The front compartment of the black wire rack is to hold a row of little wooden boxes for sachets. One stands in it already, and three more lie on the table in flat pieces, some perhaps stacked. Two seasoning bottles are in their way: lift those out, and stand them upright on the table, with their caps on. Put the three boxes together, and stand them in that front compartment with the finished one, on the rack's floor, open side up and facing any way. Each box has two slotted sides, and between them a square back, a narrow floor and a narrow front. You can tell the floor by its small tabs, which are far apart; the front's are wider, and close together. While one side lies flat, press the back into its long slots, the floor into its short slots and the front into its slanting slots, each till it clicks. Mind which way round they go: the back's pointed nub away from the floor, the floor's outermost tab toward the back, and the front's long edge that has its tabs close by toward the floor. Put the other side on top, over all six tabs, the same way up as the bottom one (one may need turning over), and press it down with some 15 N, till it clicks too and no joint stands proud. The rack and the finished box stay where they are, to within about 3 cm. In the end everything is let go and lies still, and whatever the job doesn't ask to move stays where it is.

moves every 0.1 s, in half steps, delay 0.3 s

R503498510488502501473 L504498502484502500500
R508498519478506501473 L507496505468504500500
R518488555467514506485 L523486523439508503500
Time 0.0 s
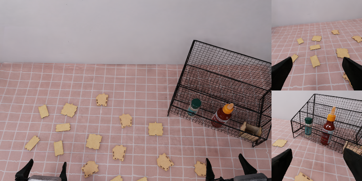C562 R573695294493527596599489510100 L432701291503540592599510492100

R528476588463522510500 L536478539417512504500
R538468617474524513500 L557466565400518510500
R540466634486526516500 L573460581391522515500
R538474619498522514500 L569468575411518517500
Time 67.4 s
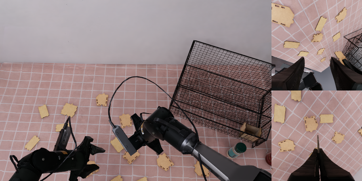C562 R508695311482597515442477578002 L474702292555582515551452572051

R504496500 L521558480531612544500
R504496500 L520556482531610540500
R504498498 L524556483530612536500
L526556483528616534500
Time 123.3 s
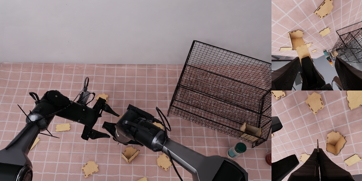C562 R489705312485599508590517460002 L482699324571570493547461579070

R515528492495504487499 L449582637556584573500
R515514496497504492499 L446582643553584575500
R513506495499504494499 L455566623544570566500
R513504495499504494499 L464548598534556552500
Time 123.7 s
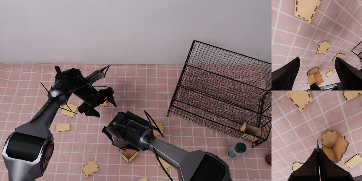C562 R490716310496600501589504454002 L475714345537593494588467534070

R512504497499504494499 L479522560522534531500
R512504497499502494499 L490502535514518516500
R512504497499502494499 L498492520509508507500
R508502497 L502490518510504503500
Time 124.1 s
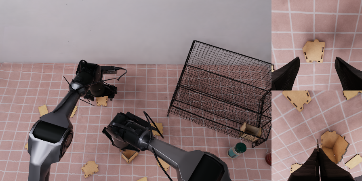C562 R490717309497600501588503453002 L467727363503600505600497492070

R506502499 L500492514508504503500
L501492512506504503500
L503492510506504501500
L503494508
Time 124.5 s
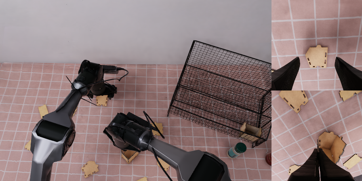C562 R492717309499600501588501452002 L467727364502600506600499491070

L502498504
hold
hold
hold
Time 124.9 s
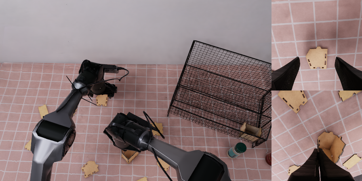C562 R492717309499600501588501452002 L467726365501600509599500489070

hold
hold
hold
hold
hold
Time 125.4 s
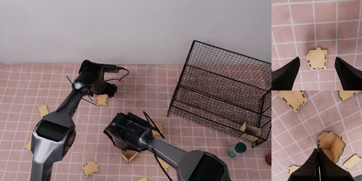C562 R492717309499600501588501452002 L467726365501600509599500489070

hold
hold
hold
hold
R500500498 L498504500
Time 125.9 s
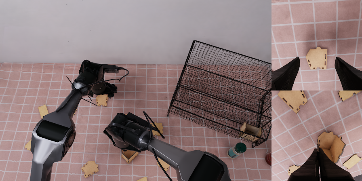C562 R492717309499600500588501452002 L467726365501600509599500488070

R502500496500498500499 L494508499500498502500
R503504494500496500499 L494518497
R503508494500494500499 L492526497
R498512496 L494530499500498500493
R492514501 L498530502500498500493
R490514503 L500524502
R489514505 L500524500
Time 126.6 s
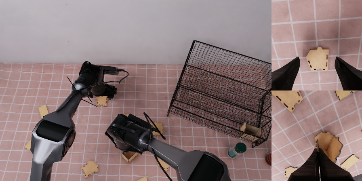C562 R494720307502600498588497453002 L466729364501600509599500488068

R492512503 L498522498
R492510503 L498520496
R494508501 L498516496
R496506502 L498514498
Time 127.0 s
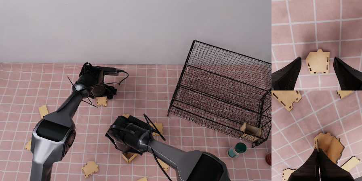C562 R493721308501600499588499453002 L466731365501599510599500488064

R496504502 L498514498
R496504502 L498514498
R498504502 L500510498
L500506500
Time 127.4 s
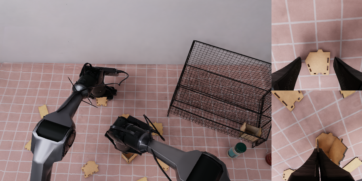C562 R493722308500600500588500453002 L466731365501600510599500488064

hold
hold
hold
R505510493497502496499 L500502500500500500478
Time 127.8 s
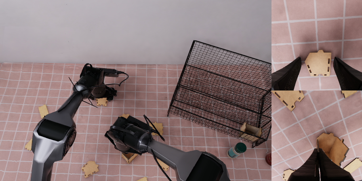C562 R493722308500600500589500454002 L466733364501600509599500489064

R512518485493504491499 L500502500500500500478
R530548469484504482499 L500502498500500500488
R550578452477504471499 L498500498500500500491
R568602440471502460499 L500500500500500500491
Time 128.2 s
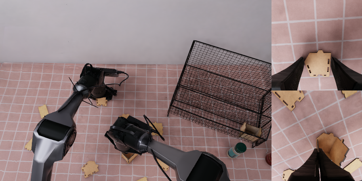C562 R493722308500600500589500454002 L466733365501600509599500489051

R581624427463502453499 L498500500500500500491
R586626424464502451499 L498490498
R590624420466502450499 L498478498
R594628419466502448499 L498468496
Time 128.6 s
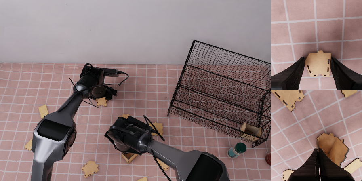C562 R493723308500600500589500454002 L466733365501600509599500489051

R597632417464502445499 L498460496498500500490
R596632419462502447499 L498460498
R596632419460502451499 L500466500
R596628421457502453499 L498474502
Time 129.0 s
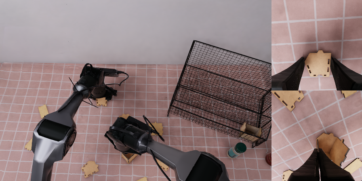C562 R493723308501600501588500453002 L466732364501600508599500489051

R500500500500500500499 L500500500
R500500500500500500499 L500500500500500500490
R512524483495500493499
R514526482493500491499 L500494500
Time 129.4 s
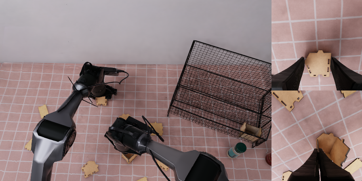C562 R493723308501600501588499453002 L466730364501600508599500489051

R514526482493500491499 L500494500
R512518485495500495499 L500478502
R507510489496500498499 L500466502
R505502493496500500499 L500468502
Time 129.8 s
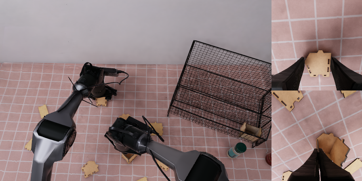C562 R493723308501600501588499453002 L466731364500600507599500489051

R502496496498498502499 L498476500
R502496496 L498484500
R503498494 L498486500
R501498494 L498486500
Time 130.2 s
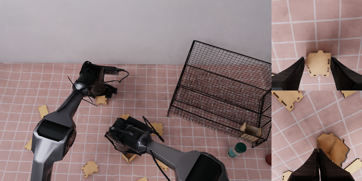C562 R493723308501600501588500453002 L467728364501600508599500489051

R501498494 L498486500
R501498494 L498488502
R501498494 L498490502
R501498494 L498494502
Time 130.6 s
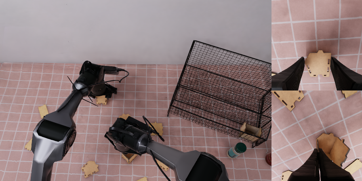C562 R493723308501600501589500454002 L467728364501600508599500489051

R502498496
R502498496
hold
hold
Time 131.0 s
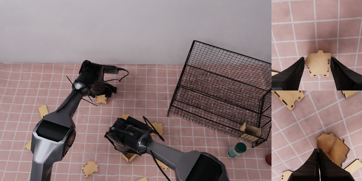C562 R493723308501600501589500455002 L467727364501600508599500489051

hold
hold
R500500500
R500502500
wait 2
R500502500500502500514
R500502500500502500510
R500502500500502500506
R498498504
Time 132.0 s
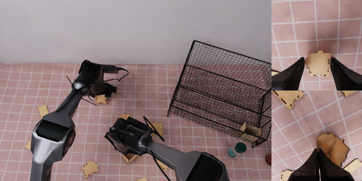C562 R493723307501600500589499455005 L466727365501600508599500489051

R497498506
R497498506
R497494506
R498488504
R500466504
R500446502502498502500
R509428511505502507500
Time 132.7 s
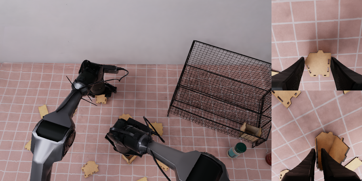C562 R493723306501600499589499454012 L466727365501600508599500489051

R518418520508506513500
R550424550510518513500
R579432576511528511500
R600444589509536509500 L513488473500506500490
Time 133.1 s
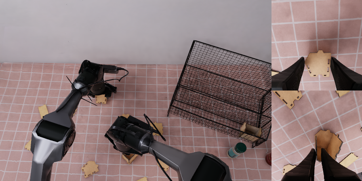C562 R494715307499600500588501453012 L466727365501600508599500489051

R604450591509536509500 L524474449500512500490
R608450594511538509500 L543460411500520500490
R609448596513538510500 L562452389500528500490
R593454582511532507500 L572452368500536500490
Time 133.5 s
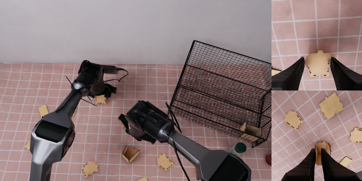C562 R507705320494600506578509438012 L466725361500600507599500488051

R574460567511526507500 L576456358502540498490
R540470539509514505500 L574466358502544496490
R518478520506506503500 L571474360502544496490
R505484509 L574484356502548496490
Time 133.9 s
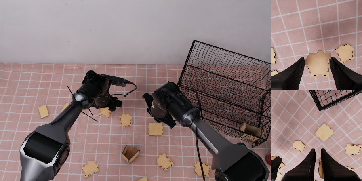C562 R522700333492599512565514425012 L474716344501600506597501474051

R501486506 L577490350502550496490
R501488506 L573504364503548494490
R501488506 L565512383501544494490
R502490504 L547522431500528496490
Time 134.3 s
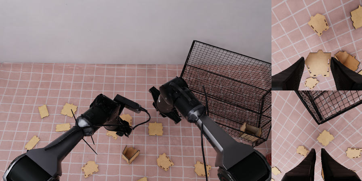C562 R525699336492599514561516423012 L485711320503600507587501450051

R502492502 L532526470498514496490
R502494502 L519522490
L513518495
L507518493
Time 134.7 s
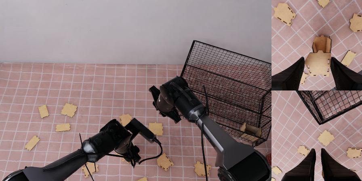C562 R525698336491599515561517423012 L494711303506600507573501432051

L507516493
L507516493
L507516493
L505514495
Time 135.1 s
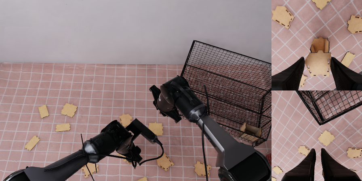C562 R525697336491598515561517423012 L495711304507599508573500431051

L503508494
L500504496
hold
hold
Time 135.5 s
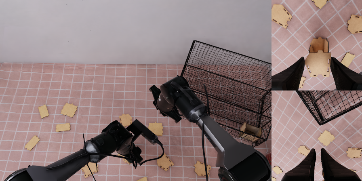C562 R525697336491598515561517423012 L495713303507600506573499432051

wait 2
L505500505502502502490
L513502512502504502490
L518506516502506502490
L518508520502506502490
L512510516
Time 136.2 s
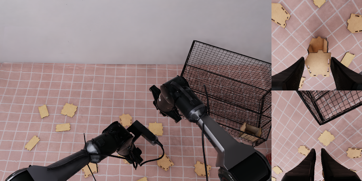C562 R525697336491598515561517423012 L496714303507600506572499431051

L507510511
L505504509
L505498509
L503496508
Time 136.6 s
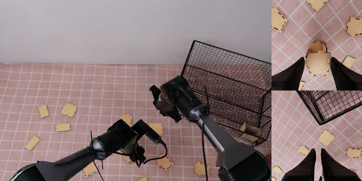C562 R525697336491598515561517423012 L498716305506600505571499430051

L503494508
L503494508
L503494508
L501496506
L500498504
